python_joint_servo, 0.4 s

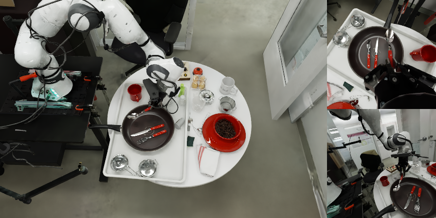R joints 8 47 -13 -103 -3 125 -23, 523 -87 149, -42 -19 -89, -40 92 -1, 16. Camera 593 -792 1284, 0 52 -85, 100 0 0
arm.servo_j([0.136, 0.827, -0.230, -1.790, -0.055, 2.176, -0.404])
arm.gripper.move(0.016)

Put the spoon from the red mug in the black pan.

arm.servo_j([0.073, 1.240, -0.221, -1.308, -0.041, 1.948, -0.393])
arm.gripper.move(0.000)
